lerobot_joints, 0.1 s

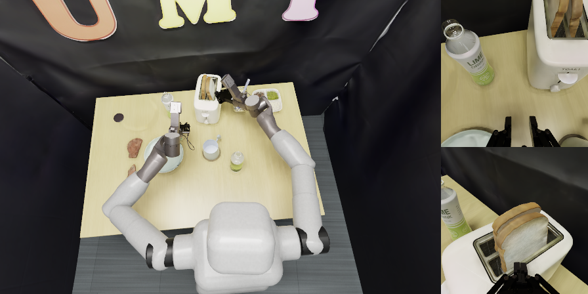R joints 71 12 -73 -40 56 19 21, 721 13 176, 62 63 -47, 72 -70 0, 0. L joints -52 45 51 -105 -106 47 61, 561 189 173, 69 -11 -72, -16 -99 0, 25. Camera 29 38 1234, 35 -2 -94, -8 -100 -1
{"right_j1.pos": 71.5, "right_j2.pos": 12.3, "right_j3.pos": -72.7, "right_j4.pos": -40.0, "right_j5.pos": 55.5, "right_j6.pos": 19.1, "right_j7.pos": 21.0, "right_grip.pos": 0, "left_j1.pos": -51.7, "left_j2.pos": 45.1, "left_j3.pos": 51.4, "left_j4.pos": -104.9, "left_j5.pos": -106.4, "left_j6.pos": 47.2, "left_j7.pos": 60.8, "left_grip.pos": 35}

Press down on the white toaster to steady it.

{"right_j1.pos": 71.5, "right_j2.pos": 12.3, "right_j3.pos": -72.7, "right_j4.pos": -40.0, "right_j5.pos": 55.5, "right_j6.pos": 19.1, "right_j7.pos": 21.0, "right_grip.pos": 0, "left_j1.pos": -56.4, "left_j2.pos": 34.5, "left_j3.pos": 54.0, "left_j4.pos": -97.0, "left_j5.pos": -101.2, "left_j6.pos": 46.2, "left_j7.pos": 60.7, "left_grip.pos": 35}
